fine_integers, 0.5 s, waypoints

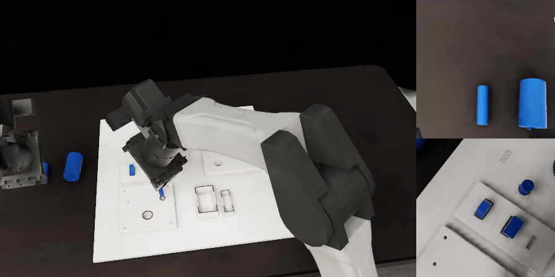R 399 19 53, 40 28 -87, 56 -83 0, 10. L 440 261 65, 68 2 -74, 3 -100 0, 26. Camera -121 10 706, 69 -12 -71, -16 -99 0
39873,1950,5260,-27707,-8557,-7262,984,44017,26109,6457,-29166,-428,-11372,2587

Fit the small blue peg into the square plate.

39915,1511,4170,-27765,-8567,-7123,0,43973,26086,6322,-29194,-379,-11220,2566
